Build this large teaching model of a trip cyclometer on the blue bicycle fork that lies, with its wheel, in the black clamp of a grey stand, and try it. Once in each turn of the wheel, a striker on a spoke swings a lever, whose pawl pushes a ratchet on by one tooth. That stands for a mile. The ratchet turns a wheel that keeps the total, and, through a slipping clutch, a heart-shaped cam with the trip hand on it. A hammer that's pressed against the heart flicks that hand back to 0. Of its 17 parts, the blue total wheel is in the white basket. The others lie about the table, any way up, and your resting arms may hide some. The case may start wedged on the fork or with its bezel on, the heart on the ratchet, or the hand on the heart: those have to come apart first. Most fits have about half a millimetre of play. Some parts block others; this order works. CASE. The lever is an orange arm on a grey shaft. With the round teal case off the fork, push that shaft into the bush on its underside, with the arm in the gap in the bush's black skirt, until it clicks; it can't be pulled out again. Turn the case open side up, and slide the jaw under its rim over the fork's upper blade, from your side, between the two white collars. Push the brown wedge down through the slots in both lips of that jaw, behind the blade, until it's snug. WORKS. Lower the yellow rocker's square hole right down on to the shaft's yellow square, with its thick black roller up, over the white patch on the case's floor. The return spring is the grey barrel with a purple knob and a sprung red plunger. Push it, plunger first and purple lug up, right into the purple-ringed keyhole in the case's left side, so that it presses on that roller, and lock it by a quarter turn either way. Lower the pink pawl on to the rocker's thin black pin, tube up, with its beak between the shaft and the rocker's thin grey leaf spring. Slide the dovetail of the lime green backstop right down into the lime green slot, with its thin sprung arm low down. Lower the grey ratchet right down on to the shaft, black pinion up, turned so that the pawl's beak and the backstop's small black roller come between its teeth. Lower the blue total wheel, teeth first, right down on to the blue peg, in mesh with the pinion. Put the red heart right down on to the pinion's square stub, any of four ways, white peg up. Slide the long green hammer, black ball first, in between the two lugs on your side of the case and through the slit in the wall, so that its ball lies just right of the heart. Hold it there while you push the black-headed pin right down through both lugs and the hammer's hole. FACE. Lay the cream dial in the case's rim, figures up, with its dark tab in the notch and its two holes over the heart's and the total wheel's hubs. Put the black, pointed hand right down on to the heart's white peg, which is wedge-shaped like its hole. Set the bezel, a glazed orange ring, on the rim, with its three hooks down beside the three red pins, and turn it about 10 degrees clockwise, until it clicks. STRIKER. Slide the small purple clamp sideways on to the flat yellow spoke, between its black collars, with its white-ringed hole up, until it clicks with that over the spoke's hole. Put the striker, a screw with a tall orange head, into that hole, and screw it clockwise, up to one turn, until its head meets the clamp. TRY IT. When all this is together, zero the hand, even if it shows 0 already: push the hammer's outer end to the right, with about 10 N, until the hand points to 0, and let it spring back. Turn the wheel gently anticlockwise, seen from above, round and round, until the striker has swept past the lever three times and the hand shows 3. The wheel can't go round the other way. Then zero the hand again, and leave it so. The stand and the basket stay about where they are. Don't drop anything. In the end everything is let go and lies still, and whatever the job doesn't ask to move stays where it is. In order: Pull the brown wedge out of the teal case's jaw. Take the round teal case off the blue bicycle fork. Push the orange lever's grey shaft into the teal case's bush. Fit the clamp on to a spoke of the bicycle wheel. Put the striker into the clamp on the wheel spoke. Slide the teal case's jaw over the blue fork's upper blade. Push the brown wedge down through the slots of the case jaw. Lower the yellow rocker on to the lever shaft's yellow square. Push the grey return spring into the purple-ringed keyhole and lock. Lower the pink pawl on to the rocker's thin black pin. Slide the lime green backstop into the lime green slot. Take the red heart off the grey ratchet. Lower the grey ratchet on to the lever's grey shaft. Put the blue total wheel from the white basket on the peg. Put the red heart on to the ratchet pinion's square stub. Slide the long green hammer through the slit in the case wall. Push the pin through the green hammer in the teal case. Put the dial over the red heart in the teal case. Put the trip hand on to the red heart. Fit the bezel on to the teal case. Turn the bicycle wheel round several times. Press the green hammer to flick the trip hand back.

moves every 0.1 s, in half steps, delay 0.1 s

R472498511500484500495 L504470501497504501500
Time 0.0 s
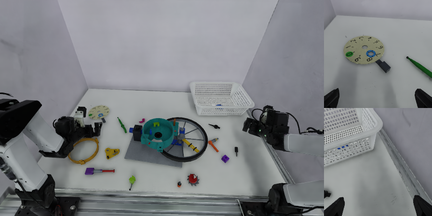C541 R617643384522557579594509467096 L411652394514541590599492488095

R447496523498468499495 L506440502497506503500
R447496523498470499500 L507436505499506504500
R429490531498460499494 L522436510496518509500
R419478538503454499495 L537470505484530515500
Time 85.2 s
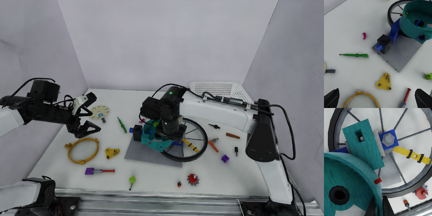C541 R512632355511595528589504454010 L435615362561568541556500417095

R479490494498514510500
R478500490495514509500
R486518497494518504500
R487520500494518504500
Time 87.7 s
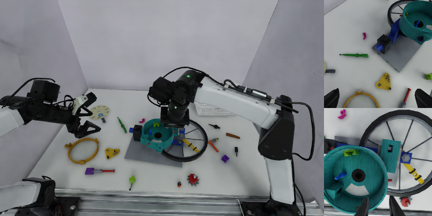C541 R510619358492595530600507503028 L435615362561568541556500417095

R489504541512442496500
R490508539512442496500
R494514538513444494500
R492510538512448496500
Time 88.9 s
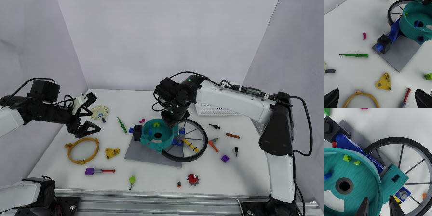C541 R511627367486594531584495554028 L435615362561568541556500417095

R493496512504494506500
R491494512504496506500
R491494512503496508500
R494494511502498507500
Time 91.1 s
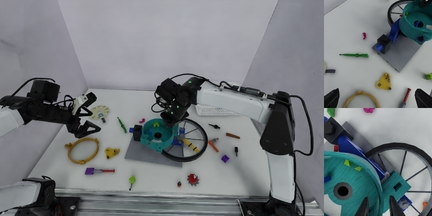C541 R510629369482593531580496559028 L435615362561568541556500417095

R497532507
R497528507
R498524506
R498524506
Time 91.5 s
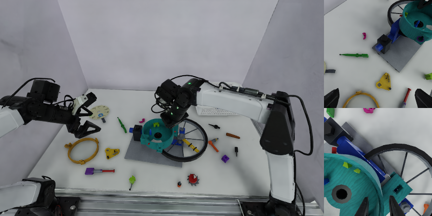C541 R509630370482593532580496559028 L435615362561568541556500417095

R499524504
R499524504
R499524504
R499524502
R497522501
R498512499
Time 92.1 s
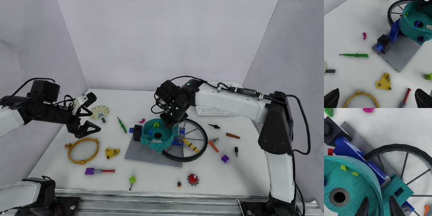C541 R509632370482593531580495559028 L435615362561568541556500417095

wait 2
R500496500
R500496500
R500496500
R500496500
R500496500
R500496500
R500496500
R500496500
R500496500502500501472
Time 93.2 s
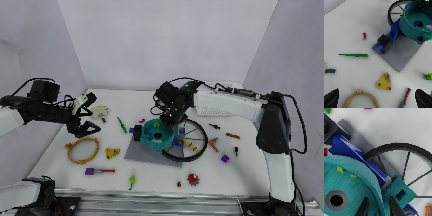C541 R509633370483594530580495559028 L435615362561568541556500417095

R500496500502500501472
R500496500502500501485
R497496497499500502493
R497496497499500502493
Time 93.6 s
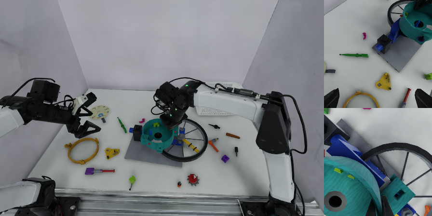C541 R510633371484594531581495559008 L435615362561568541556500417095

R497496497499500502493
R497496497
R499496497
R498496499
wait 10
R500496496497494501493
R501496492493486502493
R498496489493498502493
R496496488495510502493
R495496485497512501493
R497498486499510502493
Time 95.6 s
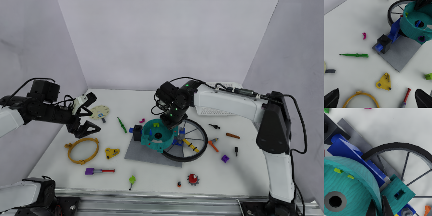C541 R510633370483594530581496559008 L435615362561568541556500417095

R499498480500496500493
R500498477500484500493
R497498473498492499493
R497498475497502501493
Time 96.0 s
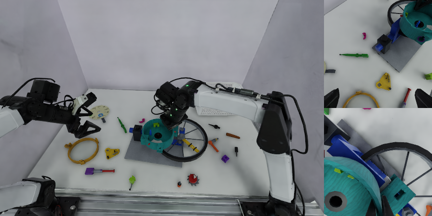C541 R510633370483594530581496558008 L435615362561568541556500417095

R497498475494508500493
R495496473492512499493
R497496469494500500493
R499496463494488498493
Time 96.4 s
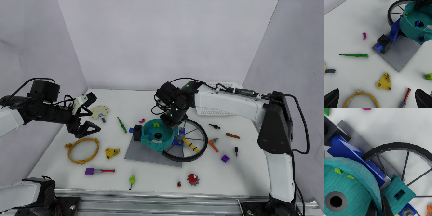C541 R510633370483594531582496558008 L435615362561568541556500417095

R496496460496490499493
R497498456499492497493
R495498456496496499493
R494498453494500498493
R496498454495498496493
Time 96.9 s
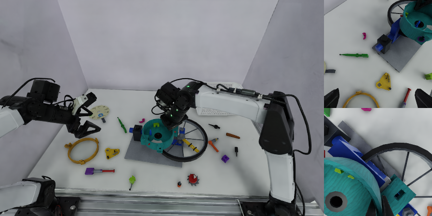C541 R510633370482593531582496558008 L435615362561568541556500417095

R494498453495498496493
R494498453495498496493
R496498454495498496493
R494498453495498496493
R496498454495498496493
R496498454495498496493
R494498453495498496493
R494498453493498497493
R494498453493498497493
R494498453494498498493
R494498453495498496493
R494498453495498496493
R500500500500500500493
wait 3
R499500497496500500493
R498498499491498501493
R498498499489498502493
R498498499484498503493
R496498494484498503493
R496498494486500503493
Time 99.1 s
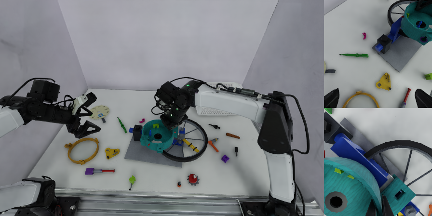C541 R509633369482594527581499558008 L435615362561568541556500417095

R493498491486500503493
R493498485486500503493
R492498486488498504493
R492498486488500504493
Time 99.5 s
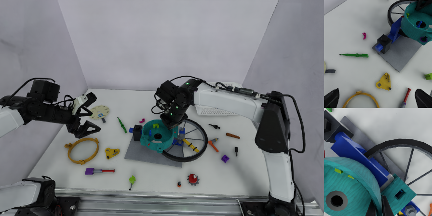C541 R509633369482595525581501558008 L435615362561568541556500417095

R494498487490500505493
R494498487490500505493
R494498487490500505493
R495498490490500505493
R494498487490500503493
R494498487490500503493
R494498487492500503493
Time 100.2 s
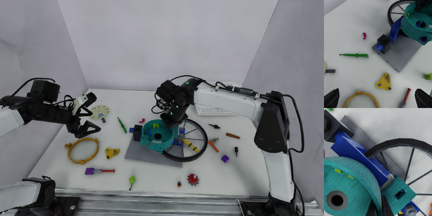C541 R509633369481596523581502558008 L435615362561568541556500417095

R497498492494500504493
R495496492494500504493
R494498493496500505493
R494498493
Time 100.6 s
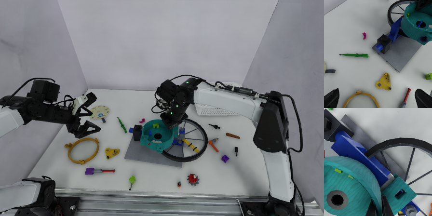C541 R509633369481596522581502558008 L435615362561568541556500417095

R494498493
R494498493
R497498492
R497498492
R497498492
R497498492
R497498490
R497498486
R496498482
R495498479
R495500474
R494500470
R494500466
R493500461
R491500456
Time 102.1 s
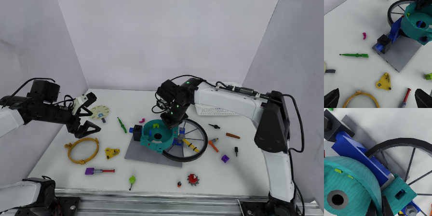C541 R509633369480595522581503558008 L435615362561568541556500417095

R490500452
R487498448
R487498444
R487498439494500500493
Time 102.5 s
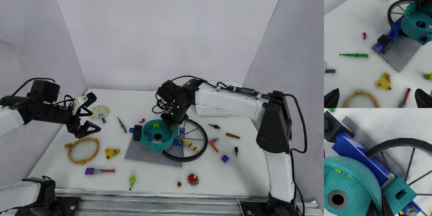C541 R509633369480595523582503558008 L435615362561568541556500417095

R486498435494498500493
R486498429492498499493
R485498426492498499493
R484500419493498497493
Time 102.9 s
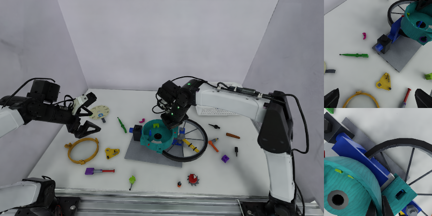C541 R509633369479595525582503557008 L435615362561568541556500417095

R484498413493496497493
R482498406493496497493
R482498401493496497493
R481496397491494496493
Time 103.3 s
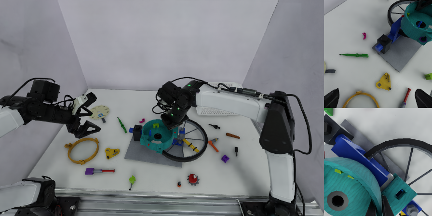C541 R509633369480594527583502555008 L435615362561568541556500417095

R481496392491492496493
R481496386489492496493
R479496381489490496493
R479494385489490496493
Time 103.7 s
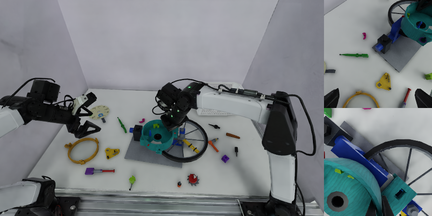C541 R509633368481593531585500553008 L435615362561568541556500417095

R478494389486488497493
R477494391486486497493
R477494395486484497493
R476494399486484497493
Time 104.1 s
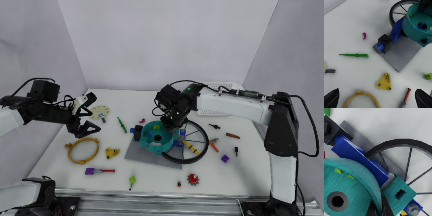C541 R510633367482593531586500551008 L435615362561568541556500417095

R476494399486484497493
R476494399486482497493
R476494399486482497493
R476494399486482497493
R478494400486484497493
R478494400486482497493
R478494400486482497493
R478494400486482497493
R476494399486482497493
R500500500500500500493
hold
R497500497
R498500493
R498500493
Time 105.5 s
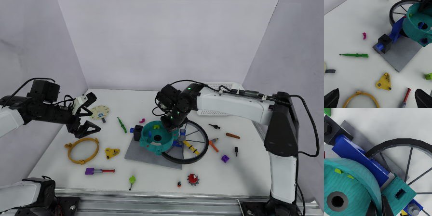C541 R510633366481594530586501551008 L435615362561568541556500417095

R498500493
R498500493
R498500493496496499493
R497498492489494500493
R495498485489492502493
R493496480489492500493
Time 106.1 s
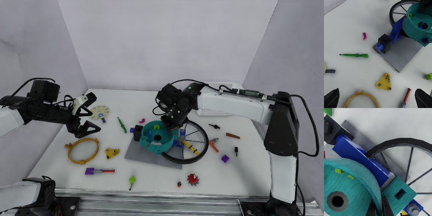C541 R510633366480594528586502552008 L435615362561568541556500417095

R492498476489490500493
R493498474491492501493
R491498473494494500493
R492498471494496500493
R490498470496498499493
R490498470
R490498469499496497493
R490500469
R490500469503494499493
R490500469501494498493
R490500469501494498493
R493500467501494496493
R493500467501494496493
R493500467501494496493
R493500467501494496493
R493500467501494496493
R493500467501494496493
R493500467501494496493
R493500467501494496493
R493500467501494496493
R493500467501494496493
R493500467501494496493
R495502474501494496493
R496504483501494496493
R497506490503492497493
R499508497503492497493
R499508497503492497493
R498506495501492496493
R498506495501492496493
R497506490499492497493
R497506486496492499493
R494506481494492498493
R495506474492490499493
R493504474492490499493
R492504471494490500493
R490504469494492498493
R491504467496492499493
R491504467496492499493
R491504467496492499493
R491504467496492499493
R491504467496492499493
R491504467496492499493
R491504467496492499493
R491504467496492499493
R491504467496492499493
R491504467496492499493
R491504467496492499493
R491504467496492499493
R491504467496492499493
R491504467496492499493
R494506476499490497493
R496506483501490498493
R495508490501490496493
R498508489501490496493
R498508493503490497493
R500510500504490495493
R500510504506490496493
R503510510507490494493
R501510509507490494493
R501510509507490494493
R501510509507490494493
R501510509507490494493
R501510509507490494493
R501510509508492497493
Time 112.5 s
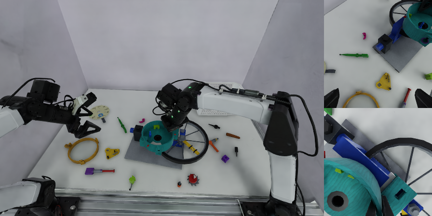C541 R510633366480594528585503553008 L435615362561568541556500417095

R501510509508494497493
R502510511508496497493
R502510511508496497493
R502510511506498496493
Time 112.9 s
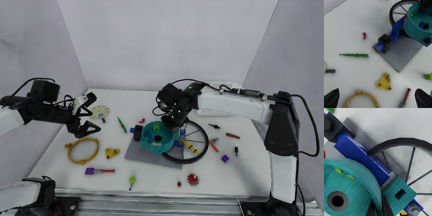C541 R510633366480594527584503554008 L435615362561568541556500417095

R500510511506498496493
R500510511506498496493
R500510511506498496493
R498508506503498497493
R496508499499498497493
R496508499
R497508497
R498506493497496497493
R497506492
R497508492497498497493
R497508492
R495508492497502497493
R495508492499500497493
R495508492
R495508490501500496493
R495508490
R495508490
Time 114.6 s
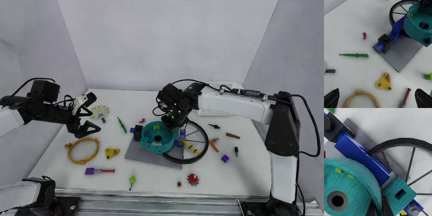C541 R510633366480594528584502555008 L435615362561568541556500417095

R497508492
R497506492
R497506492
R497506492
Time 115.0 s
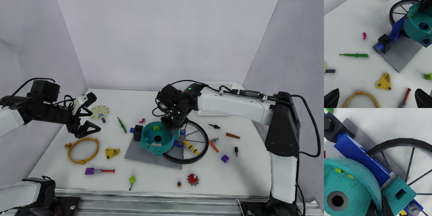C541 R510633366480594529584501555008 L435615362561568541556500417095

R497506492
R498506493
R498506493
R498506493
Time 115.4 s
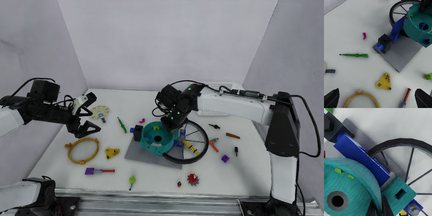C541 R510633366481594530584500554008 L435615362561568541556500417095

R498506493
R498506493
R498506495
R498506495
R498506495
R498506495
R498504495493500502493
R499504497489502502493
R499504497484502503493
R498504499480504503493
R498502495479500505493
R499502491481494506493
R497504486488494504493
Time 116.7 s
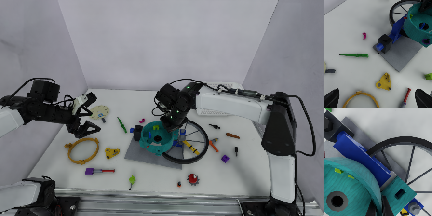C541 R509633366482595527585501553008 L435615362561568541556500417095

R496504483494494504493
R496504483494498504493
R496506483494500504493
R497504484490500503493
R497504484486500503493
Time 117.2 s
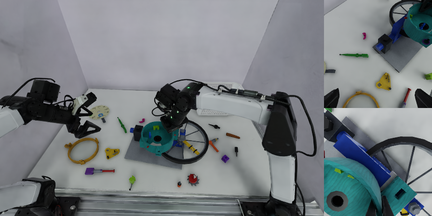C541 R509633366482594528585501553008 L435615362561568541556500417095

R497504484490498505493
R496504483492498503493
R496504483492498503493
R496504483492498503493
R496504483492498503493
R496504483492498503493
R496504483492498503493
R496504483492498503493
R496504483492498503493
R496504483492498503493
R496504483492498503493
R496504483492498503493
R496504483492498503493
R497504484492498503493
R496504483492498503493
R497504486490498503493
R497504490488500504493
R498504495488500504493
R499504497485502505493
R498504493483498504493
R498502489483494506493
R497504484488494504493
R496504482494494504493
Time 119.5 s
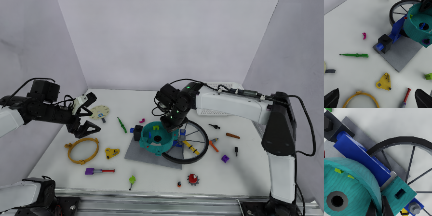C541 R509633366482595527585501553008 L435615362561568541556500417095

R494504481494498504493
R494504481495500502493
R496504483490502503493
R496502483486500503493
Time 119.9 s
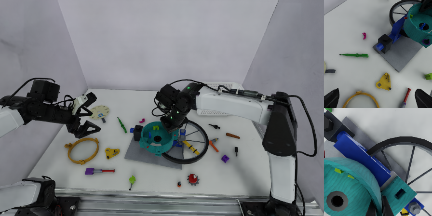C541 R509633365482594528585501553008 L435615362561568541556500417095

R496504483488498504493
R496504482492496503493
R496504482492496503493
R496504482490496503493
R496504482490498503493
R496504482490498503493
R496504482490498503493
R496504482490496503493
R496504482490496503493
R496504482490496503493
R496504482490498503493
R496504482490498503493
R496504483490498503493
R496504482490498503493
R496504482490496503493
R497504484490498505493
R499504487488498508493
R500504489488498510493
R499504491487500512493
R499502487485498511493
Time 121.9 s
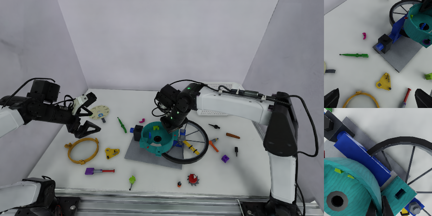C541 R509633365481594528584501554008 L435615362561568541556500417095

R497502484485496511493
R496504482486496508493
R495504479489496507493
R494504481490498505493
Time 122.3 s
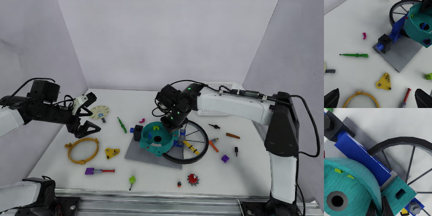C541 R510633365481594528584501554008 L435615362561568541556500417095

R494504481490500505493
R495504479489500507493
R497504480486500508493
R497504480488500508493
R495504479491498507493
R495504479491498507493
R495504479490498505493
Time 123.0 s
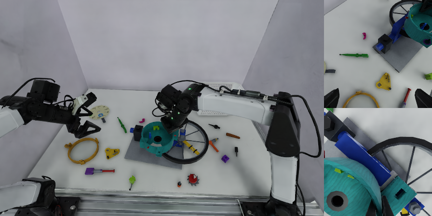C541 R510633365480594529584501554008 L435615362561568541556500417095

R495504479490498505493
R495504479490498505493
R495504479490498505493
R495504479490498505493
R495504479490498505493
R495504479490498505493
R495504479490498505493
R495504479490498505493
R495504479490498505493
R495504479490498505493
R495504479490498505493
R496504483487500506493
R497504486485500507493
R497504490483502506493
R498504493480502507493
R498504489480500507493
R497502486480498507493
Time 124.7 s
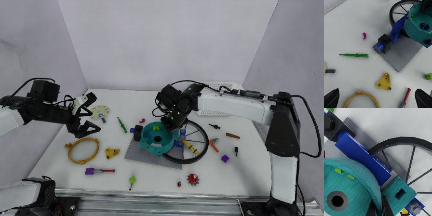C541 R510633365481594529584501554008 L435615362561568541556500417095

R496504483483498506493
R494504483486498503493
R494504483487500501493
R494504483487502501493
R496504483485502505493
R497502484485502507493
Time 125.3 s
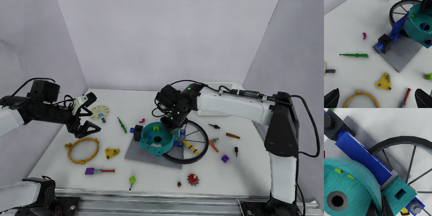C541 R509633365481594528584501554008 L435615362561568541556500417095

R496504483487500506493
R496504483490500505493
R496504483490500505493
R496504483490500505493
R496504483490500505493
R496504483490500505493
R496504483490500505493
R496504483490500505493
R496504483490500505493
R496504483490500505493
R496504483490500505493
R496504483490500505493
R496504483490500505493
R496504483490500505493
R496504483490500505493
R496502482480502507493
R495500479472504511493
R495500474472502511493
R494498470472500511493
R493500472478498509493
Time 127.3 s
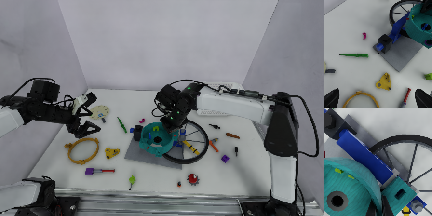C541 R509633364481595526584502554008 L435615362561568541556500417095

R493502472480498507493
R493502472481500506493
R492502471481504506493
R493500472480502507493
R495500473479502509493
R493500472482500508493
